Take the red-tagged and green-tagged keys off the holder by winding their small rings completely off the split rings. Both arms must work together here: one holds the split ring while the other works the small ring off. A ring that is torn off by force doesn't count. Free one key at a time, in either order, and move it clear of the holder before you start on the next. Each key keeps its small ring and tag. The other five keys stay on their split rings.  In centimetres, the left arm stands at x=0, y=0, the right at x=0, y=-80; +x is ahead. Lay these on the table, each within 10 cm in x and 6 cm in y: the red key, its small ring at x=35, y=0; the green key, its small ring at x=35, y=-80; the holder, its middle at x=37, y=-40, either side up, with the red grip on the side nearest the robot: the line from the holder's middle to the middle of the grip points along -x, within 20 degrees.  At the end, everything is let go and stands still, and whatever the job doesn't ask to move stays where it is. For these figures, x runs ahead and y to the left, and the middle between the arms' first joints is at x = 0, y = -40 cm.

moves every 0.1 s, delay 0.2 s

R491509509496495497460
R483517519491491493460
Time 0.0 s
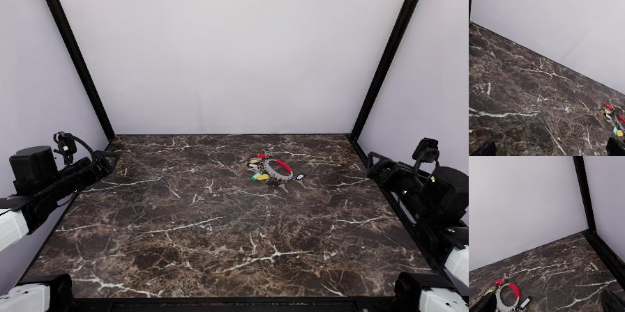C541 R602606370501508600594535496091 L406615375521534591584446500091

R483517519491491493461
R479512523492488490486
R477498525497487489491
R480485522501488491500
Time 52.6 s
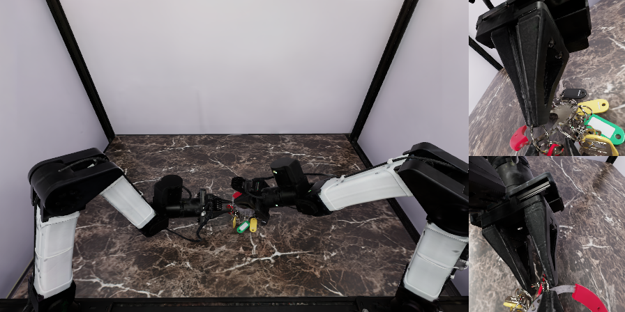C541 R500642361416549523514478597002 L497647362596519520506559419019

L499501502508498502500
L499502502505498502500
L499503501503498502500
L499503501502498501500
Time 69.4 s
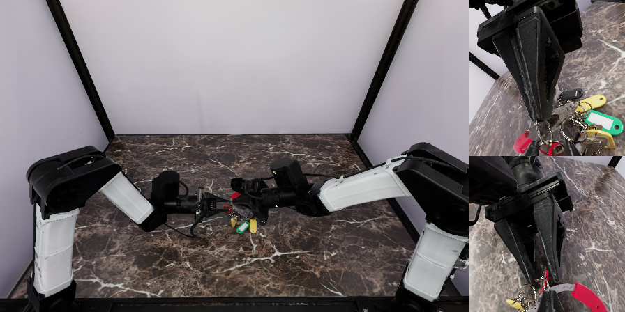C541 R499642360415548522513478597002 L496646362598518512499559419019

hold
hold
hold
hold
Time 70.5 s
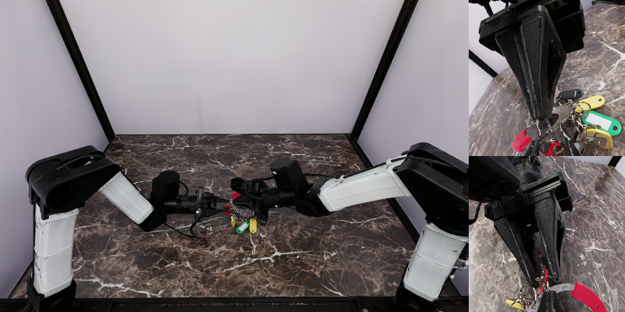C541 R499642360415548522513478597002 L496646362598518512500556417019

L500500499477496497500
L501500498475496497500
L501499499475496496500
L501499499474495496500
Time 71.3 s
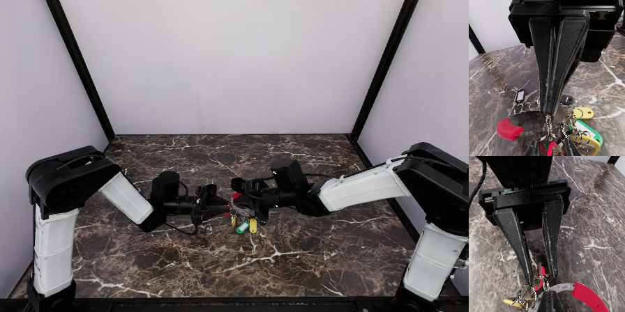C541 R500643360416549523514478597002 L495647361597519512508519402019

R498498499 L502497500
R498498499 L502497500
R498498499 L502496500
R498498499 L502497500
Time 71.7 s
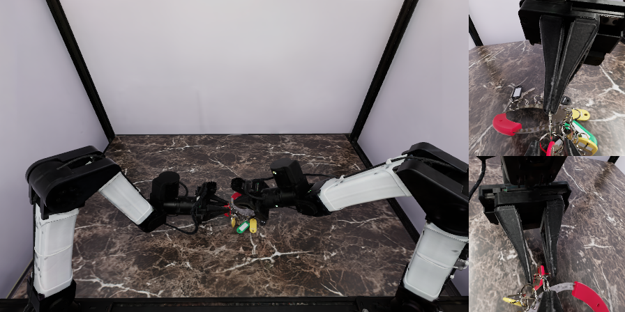C541 R500643360416550523514479597002 L495647361597520512510511401019

R498498499 L502496501
R498498499 L502496500
R499498499 L502497500
R498498499 L502497500
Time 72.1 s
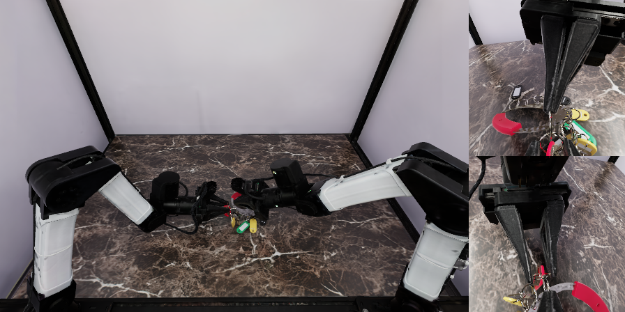C541 R500643360416550523514479597002 L495647361597519512510510401019

R499498499 L502497500
R498499499 L502497500
R498499499 L501498500
hold
hold
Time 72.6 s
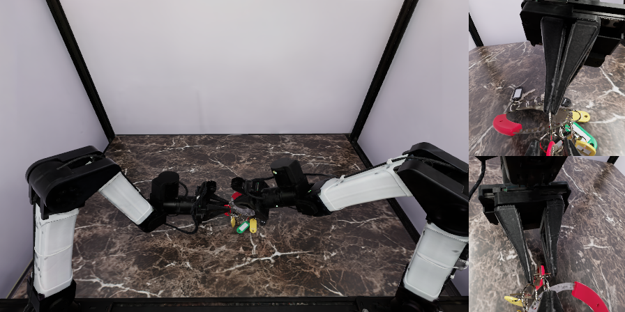C541 R500643360416549523514478597002 L495647361597519512510511401019

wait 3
L501500500507501501500
L501500500514502502500
L501501500520503502500
L501501500523504503500
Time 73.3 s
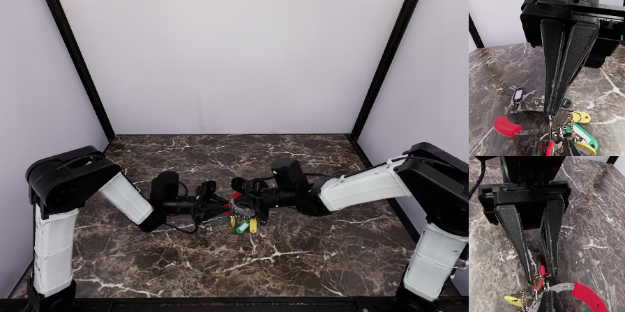C541 R500642360416549523514478597002 L495646362598518512510513401019

L502501500525505503500
L502502499526505504500
L502503499526505504500
L502503499526506504500
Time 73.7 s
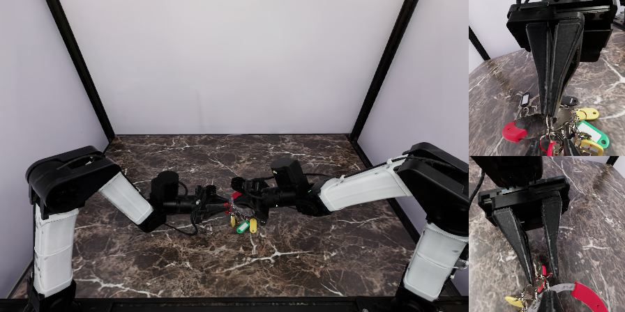C541 R500642360416549523514478597002 L495646362598517513507532406019

L501504499519505503500
L502504498512504503500
L502504498506503502500
L502504498503503502500
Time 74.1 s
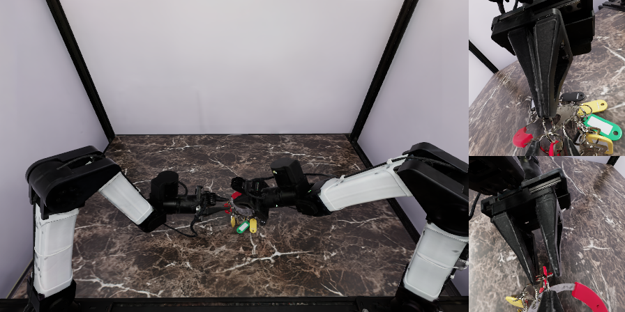C541 R500642360416549523514478597002 L495645363598517514504551414019

L502504498502502502500
L502504498
L502504498
L501504498
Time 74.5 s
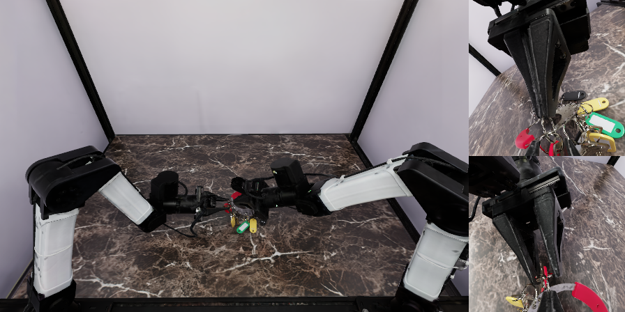C541 R500642360416549523513478597002 L495645363598517514503555417019

L501504498
L501503499
L501503499
L500502499
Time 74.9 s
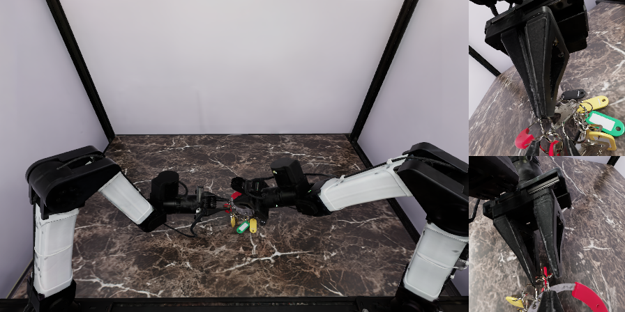C541 R500642360416549523513478597002 L495646363597517514502556417019

L500502498
L500502498
L500501498
hold
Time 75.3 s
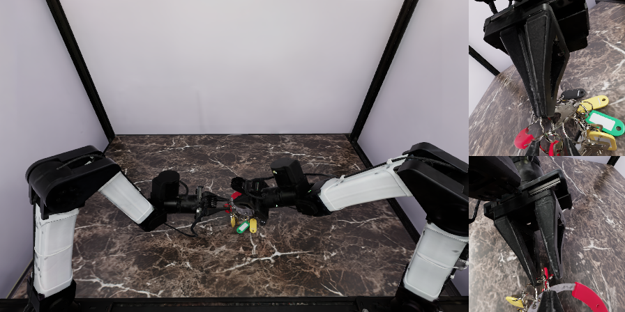C541 R500642360416549523513478597002 L496646363597518514501556417019

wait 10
L499501498
L499501497
L498500497
L497501497
L496501497
L496500497
L496499498
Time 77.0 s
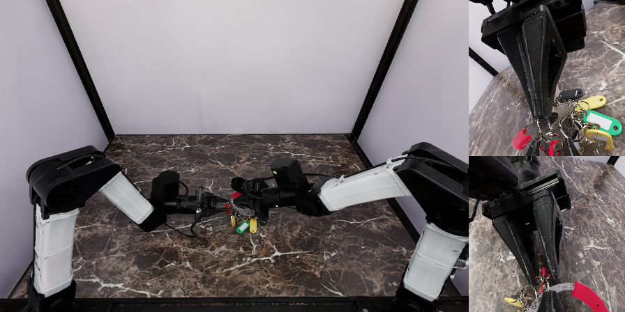C541 R500642360416549523514478597002 L495647362597518513501555417019

L497498497
L498498497
L498498497
L498498497
L498498498
L499497499
R502499502 L499497499
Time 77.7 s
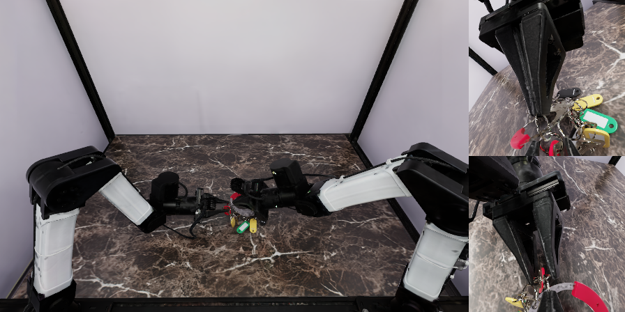C541 R499643360416549522513478597002 L495647362597518513501555417019

R502499502 L499498500
R502499502 L500498500
R502499503
R502499502
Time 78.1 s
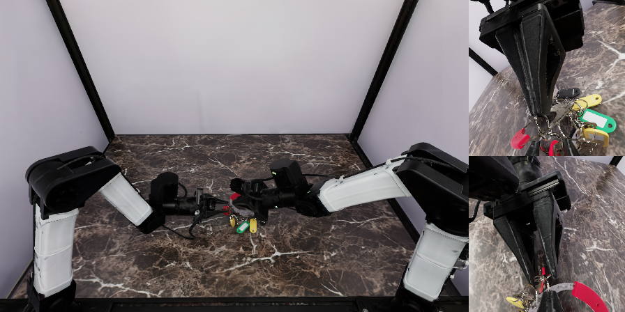C541 R499642359415549522512479597002 L495647361597518513501555417019

R502499502
R502499502
R501499502 L500498500
R501499502 L499498500
R501499502 L499498500
R501500502 L498498500
R501500502
R502500502
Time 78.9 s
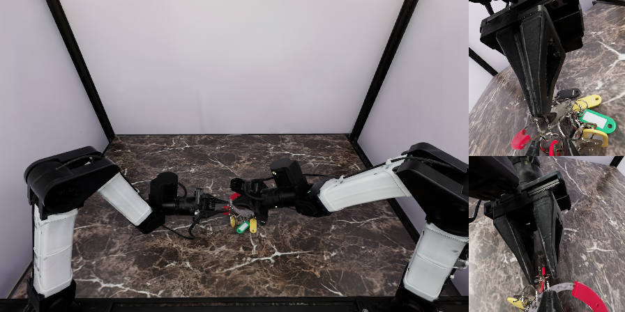C541 R499642359415548521512479597002 L495646361597518513501555417019

R502500502
R502501502
R502501502
R502501502
R502501502
R502501502
R501501502
R501501502
R501501501
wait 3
L499500500
L498500500
L498500500
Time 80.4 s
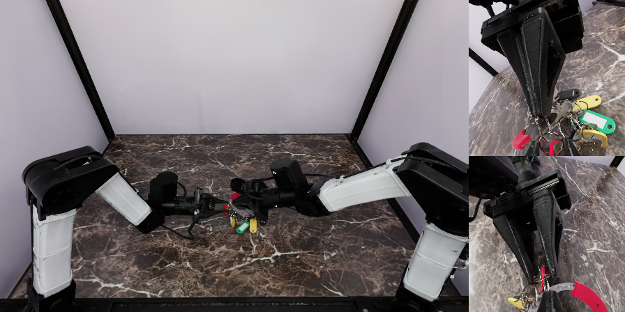C541 R499642359415548521512479597002 L494646361597518513501555417019

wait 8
L499501499492499499500
L500501499484498498500
L500501498477497497500
L500501498473496496500
L501501498471496496500
L501501497470496496500
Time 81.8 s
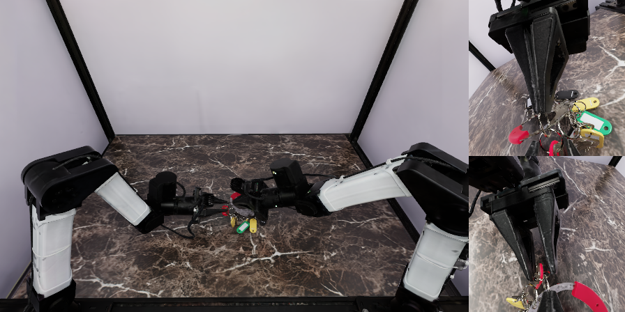C541 R499642360415549522513478597002 L494646361597518513504545411019

L502501497477497497500
L502501497485498498500
R499499498 L502501498491499499500
R499499498 L502501498495500499500
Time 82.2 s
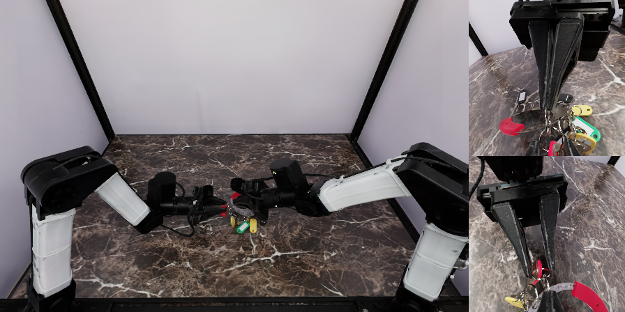C541 R500643360416549523513478597002 L493646361597518513509521403019

R499499498 L503501499
R499499498 L503501499
R499499498 L503501499
R499499498 L503501499
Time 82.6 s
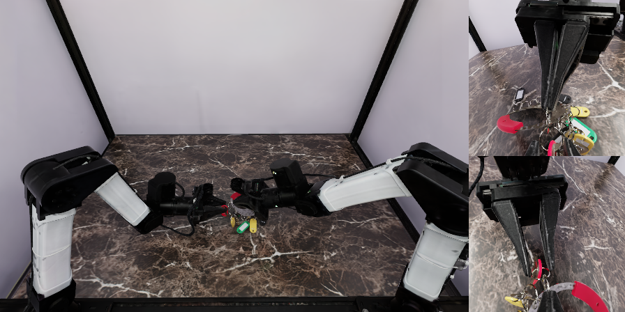C541 R500643360416549523513478597002 L493646361597518513510518402019

R499499498 L503501499
R499499498 L502501499
R499499498
R499499498
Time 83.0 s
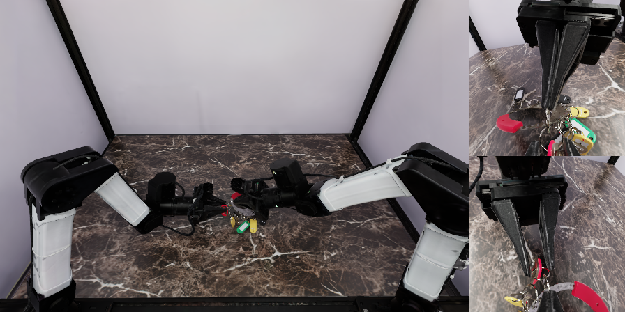C541 R500643360416549523514478597002 L493646361598518513510516402019

R499499498
R499499498 L501502501
R499499498 L501502501
R499499498 L501502501
R499499498
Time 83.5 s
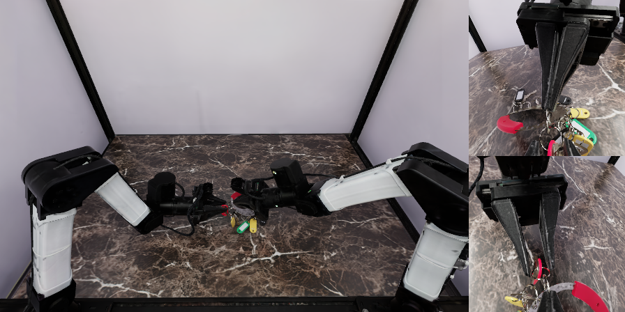C541 R500643360416549523513478597002 L493646361598517513510517402019

R499499499
R499499499
R499499499 L502503502
R499499499 L503506502
L505508503
R499499499 L505508503
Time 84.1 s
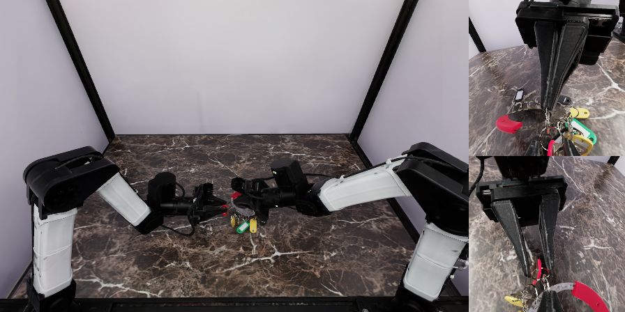C541 R500643360416549523514478597002 L494646361598517512509517402019

R499499499 L504505502
R498498499 L503503502
R498498499 L501502502
R498498499 L501502502
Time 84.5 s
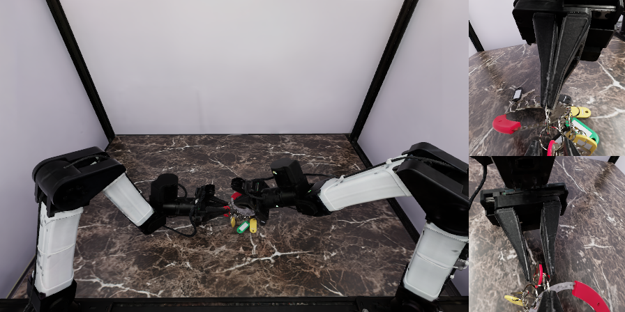C541 R500643360416550523513479597002 L495648361598517511508517402019

R498498499 L501502502
R498498499 L501502501
R498498499 L501502502
R498498499 L501502502
R498498499 L500502502
R499498499 L500501502
R499498499 L500501502
R498498499 L499501502
R498498499
